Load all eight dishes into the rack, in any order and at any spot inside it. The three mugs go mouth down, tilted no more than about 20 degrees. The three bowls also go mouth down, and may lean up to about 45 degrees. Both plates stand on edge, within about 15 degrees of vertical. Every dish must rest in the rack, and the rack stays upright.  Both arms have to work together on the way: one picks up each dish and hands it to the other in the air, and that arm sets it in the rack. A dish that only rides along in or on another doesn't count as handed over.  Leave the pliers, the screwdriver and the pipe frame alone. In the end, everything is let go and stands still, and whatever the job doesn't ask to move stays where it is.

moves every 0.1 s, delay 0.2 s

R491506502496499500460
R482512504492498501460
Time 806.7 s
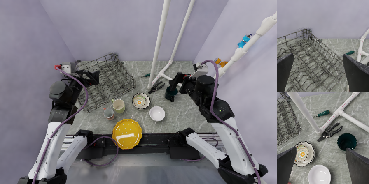C559 R557630347484533593597523508089 L440621357519492598596479480089

R464524506485497500460
R449531506480497500480
R441533501479498498485
R440534497480500497494
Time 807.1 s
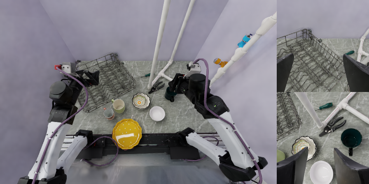C559 R550637348481543588597522510041 L440621357519492598596479480089

R443534491482502495500
R445528488485503494500
R444524489486503494500
R443524490486503493500
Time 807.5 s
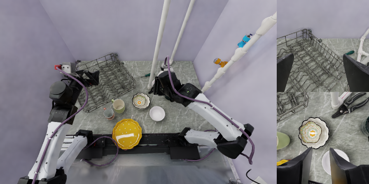C559 R528652347479566572598517513031 L440621357519492598596479480089

R443526493484503493500
R442528494483502494500
R443532493482501494500
R444537489480500494500
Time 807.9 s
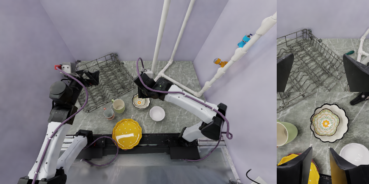C559 R508662345484579560599510513031 L440621357519492598596479480089

R449539483479500494500
R454539480480500495500
R468531479483501495500
R479522481487501496500
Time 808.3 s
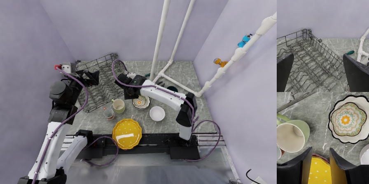C559 R489676345490589545599505513031 L440621357519492598596479480089

R491508485492501498500
R497499489495501500500
R500494492497501500500
R500494494
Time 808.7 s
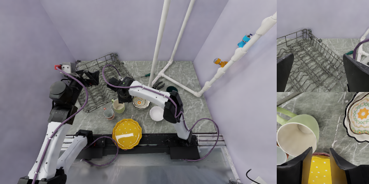C559 R482685342494594534599502512031 L440621357519492598596479480089

R500494495
R500494495
R500495496
R500497496
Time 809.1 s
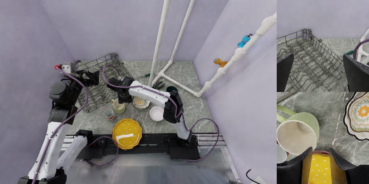C559 R482684341494594533599503512031 L440621357519492598596479480089

R500499497
hold
hold
hold
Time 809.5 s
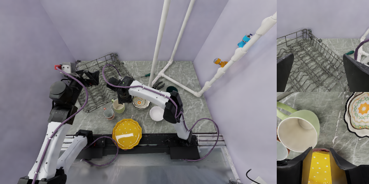C559 R482683340494595532599502511031 L440621357519492598596479480089

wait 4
R497505502
R494509502
R492517505501501501500
R490525507
R491528508
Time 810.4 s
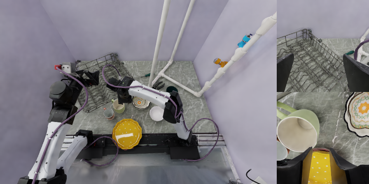C559 R482684340494595532599502511031 L440621357519492598596479480089

R495530508
R497527508
R498522508
R499515506
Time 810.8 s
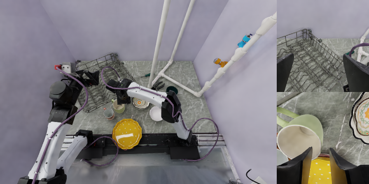C559 R479690341493594532599503511031 L440621357519492598596479480089

R501512504
R503510503
R504510503
R504510502
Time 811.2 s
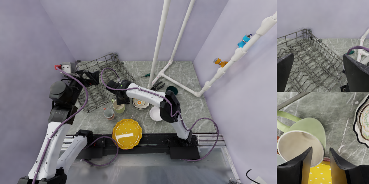C559 R478692342492594533599505511031 L440621357519492598596479480089

R504510502
R504508501
R502505502
R501502503
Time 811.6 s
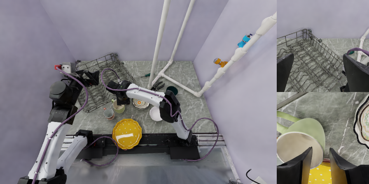C559 R478693342493594533599504511031 L440621357519492598596479480089

R501501503
R502501502
R502500502
hold
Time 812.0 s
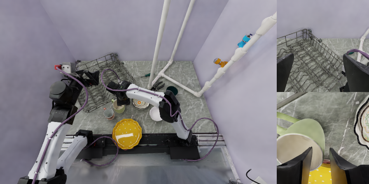C559 R478694342493594533599504511031 L440621357519492598596479480089

hold
hold
hold
R500499500500500500470
R500499500500500500470
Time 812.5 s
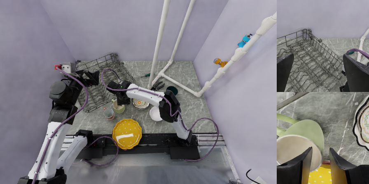C559 R479694342493594533599504511031 L440621357519492598596479480089

R500499499500500500481
R498498501
R498498501
R498498501
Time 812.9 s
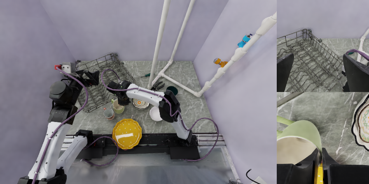C559 R479695342494595532599502512005 L440621357519492598596479480089

R501490499
R504483497
R512468492 L508499502501504496500
R520453488 L515499503502509492500
R531439484498502504496 L530499504504518484500
R537428483497504509496 L543498503505526477500
R540424486493508518496 L551496495505534473500
R542429488489511525496 L554491488505538471500
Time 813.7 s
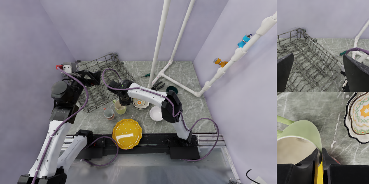C559 R485687339495595530599501511005 L445623359528490596591470470089

R541437487484513532496 L553488475505541472500
R537442485482513538496 L550489467503542474500
R527442482482511544496 L545493457501544478500
R516439480485509549496 L541496449499544481500
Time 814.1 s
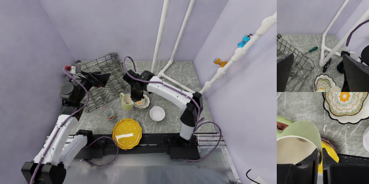C559 R503671339480596522597521494005 L460628357555482582565448445089

R503438484488506553496 L534505442496544485500
R494438488491503555496 L530512437494544489500
R487439495494499556496 L527514439493541494500
R484438501496497556496 L526514444493537497500
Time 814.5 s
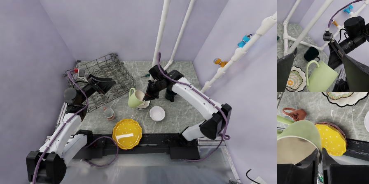C559 R513662336454587516584549476005 L470631347576475560534436431089

R488437500500493555496 L530507457495529499500
R494434497503489553496 L534504467496522500500
R497437492506487546496 L531501480497514501500
R499439487508485538496 L524499491498507502500
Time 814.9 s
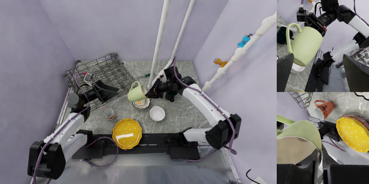C559 R515656340422560516551577463005 L479636332592475531505429430089

R496448484509486528496 L513497502
R495456482508487521496 L507494507
R495463483507489516496 L503494507501497500500
R496468484506490513496 L502494506502497500500
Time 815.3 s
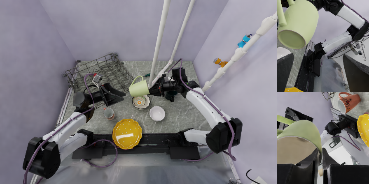C559 R516649341410542516534587466005 L485637328595478524500427432089

R497471485506491511496 L502493504
R498473485505491510496 L502493504
R498476486505491509496 L501493503
R498481488503492508496 L500495502
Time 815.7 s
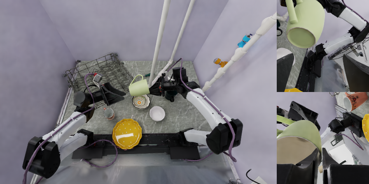C559 R515646340408536514531590468005 L485637329594478525501427432089

R499487492501494505496 L500498501
R499492495500496503496
R500496497
R500498500
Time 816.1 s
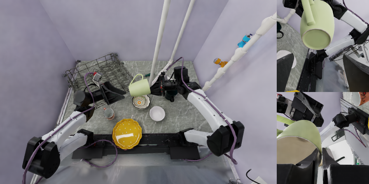C559 R515641337405529509526593473005 L486636330594478526502428431089

hold
R500499502
R500499502
hold
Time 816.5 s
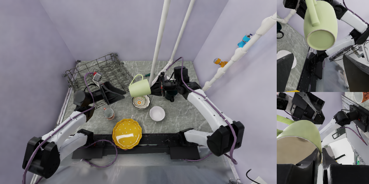C559 R515640336404528508525593474005 L486636330594478526502428431089

R500502501
R500503501
R500503501
R500503501
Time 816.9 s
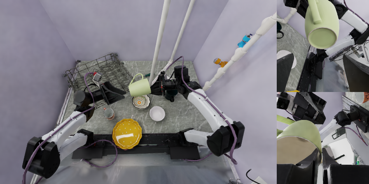C559 R515640336404528508525593474005 L486636330594478526502428431089

R500503501
R500502502
R500502502
R500502502 L503495501499502502500
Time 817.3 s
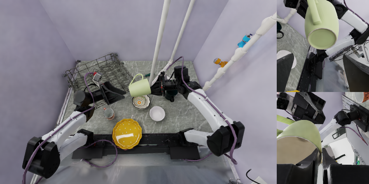C559 R515640336404529508526593473005 L486636330594478526502428431089

R500502502 L505491503499502504500
R500502502 L513487505498503506500
R500502502 L519490507497504508500
L527499509495503508500
L532506514494501506500
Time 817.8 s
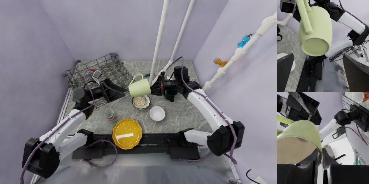C559 R515640336405529508526593473005 L488629330595478524502430429089

L533511516494498505500
R498500499 L535509513495499504500
R493498492501496501496 L531505506497501503500
R489496486501493502496 L529502498498504502500
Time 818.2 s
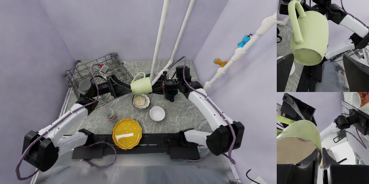C559 R518641341406531516525592471005 L496628336595484527507428431089

R487495483501491503496 L523500489500507500500
R487494482501491503496 L519498482501510500500
R486493480501489504496 L517495478501512499500
R486493479501489504496 L517494476502513499500
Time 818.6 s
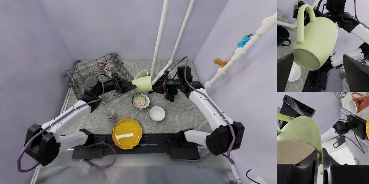C559 R519642343407533519526592470005 L499631342593487535514426434089

R486492479501489504496 L517494475502513499500
R486492479501489504496 L517494475502513499500
R486492479501489504496 L516494475502514499500
R486492478501489505496 L516493475502514498500
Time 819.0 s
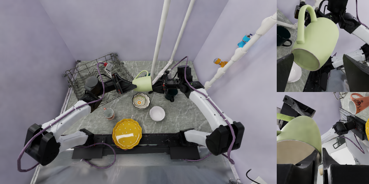C559 R519642343408533519527592470005 L499631342593487536515426434089

R486492478501488505496 L516493474502514498500
R486492478501488505496 L516493474502514498500
R486492478501488505496 L516493474502514498500
R486492478501488505496 L516493474502514498500
R486492478501488505496 L516493474502514498500
R486492478501488505496 L500500500500500500500
R486492478501488505496
R486492478501488505496
R486492479501489505496 L502499497
R488492480500490505496 L502497496
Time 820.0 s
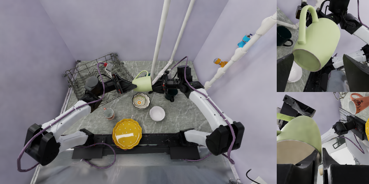C559 R518642342408533519527592470005 L499632343592489537517425436089

R489493481500490504496 L503498496
R489493481500490504496 L503498495501503499500
R489493481500490504496 L503498495501503499500
R489493481500490504496 L503498495501503499500
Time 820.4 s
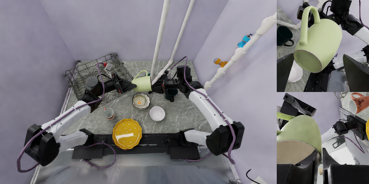C559 R518642342407533519527592471005 L499631343592489538517425436089

R490493481500490504496 L500498494501503499500
R490493481500490504496 L498498493501503499500
R490493481500490504496 L492499490501503499500
R490493481500490504496 L486501488501503499500
R491493480499488504496 L483503484502505497500
R494493480498486503496 L483505482502505496500
R498493481497483502496 L486509480503507495500
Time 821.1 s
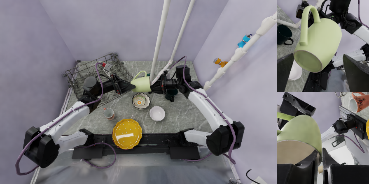C559 R516642340406532514527592473005 L496631340592488536516426435089

R503493488497484500496 L488513478502509494500
R504496488497483499496 L491513478502509494500
R505498485496483498496 L492511479502509494500
R506500483496486498496 L493507482502507495500
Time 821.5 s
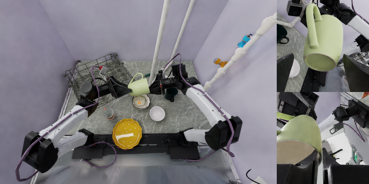C559 R513639336405531498530592477005 L493632335594482530508427432089

R507500483495488499496 L493506486502506495500
R508500484495492500496 L494506491500504497500
R507499488495495501496 L495507495
R506498491495498501496 L496509498
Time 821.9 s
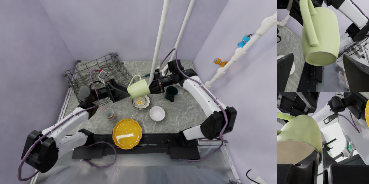C559 R513639334407534487536591480005 L493632331594477524501430429089

R505497493495499502496 L496512500497500501500
R504496494495499502496 L496513501496500501500
R504496495495499502496 L497512501496500501500
R503497497496500501496 L498507501
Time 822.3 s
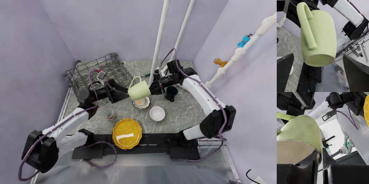C559 R514639332407534484537591481005 L492632330594475522499431428089

R503498499 L500503500
hold
hold
R501500502
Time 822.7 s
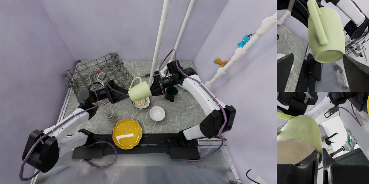C559 R514638330407532481536591478005 L491634330594476523499429430089

R501500503
R500500502
hold
hold
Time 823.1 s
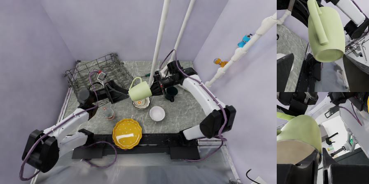C559 R515638331407532482536591477005 L491634330594476523499429430089

hold
L500499497500498500500
L499498494499496501500
L499496490498493501500
L499494487498490501500
L500497489498490501500
L500502496496490502500
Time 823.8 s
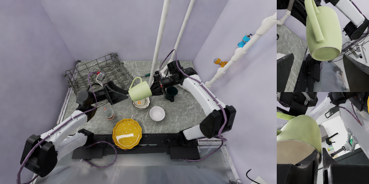C559 R515638331407532482536591477005 L491632326593475526500429430089

L500508505496491503500
L501510508496494504500
L501509507497496503500
L501505504499497502500
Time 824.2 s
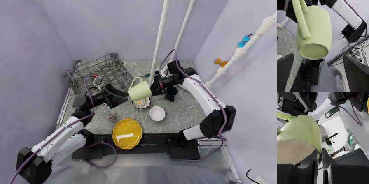C559 R515638331407532482535591478005 L490631324592476532505427431089

L501503502
L501502502
hold
hold
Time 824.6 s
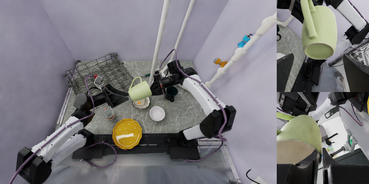C559 R515638331407532482535591478005 L490632325591478534507426433089

hold
L500498498
L500498498
L500498499
